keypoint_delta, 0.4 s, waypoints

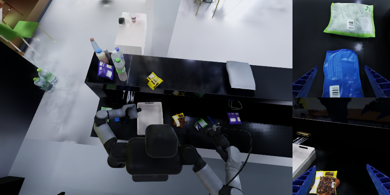R 476 979 189, -36 28 89, 93 3 36, 103. L -265 1219 262, -63 78 1, 2 1 100, 102. Camera 1281, 1 93 36, 100 -1 0

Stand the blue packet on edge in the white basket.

L500545499498500504499501495
